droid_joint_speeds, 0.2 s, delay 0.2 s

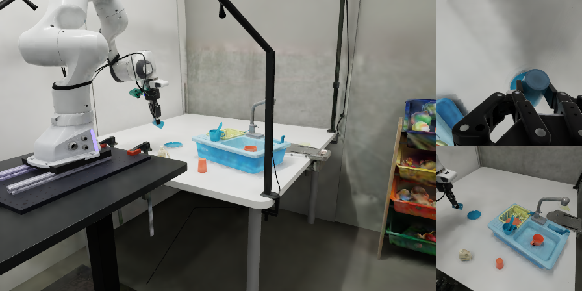R joints 36 34 -19 -123 11 158 45, 565 136 146, 10 -8 -99, 56 83 -1, 35. Camera -643 -901 468, 84 47 -28, 49 -87 0

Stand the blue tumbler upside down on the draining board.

[-0.52, 0.29, 0.03, 0.70, -0.15, -1.11, -1.04, 1.00]
